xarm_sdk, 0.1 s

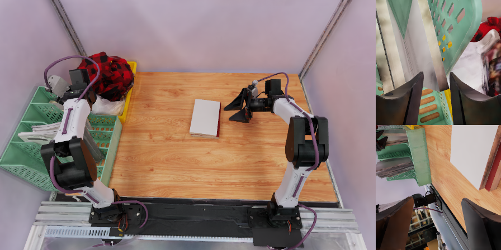R 397 -143 143, 23 89 -39, -8 -38 -92, 66. L 385 495 199, 36 75 -55, 93 -30 19, 31. Camera -168 13 939, 53 2 -85, 3 -100 -1
right.set_servo_cartesian([397.5, -143.3, 143.2, -113.1, -0.9, -14.1])
right.set_gripper_position(631)
left.set_servo_cartesian([384.5, 495.5, 198.9, 161.1, -54.2, 87.6])
left.set_gripper_position(297)

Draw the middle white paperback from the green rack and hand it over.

right.set_servo_cartesian([397.5, -143.3, 143.0, -113.1, -1.0, -14.1])
right.set_gripper_position(537)
left.set_servo_cartesian([384.3, 495.4, 197.7, 161.1, -54.2, 87.6])
left.set_gripper_position(0)
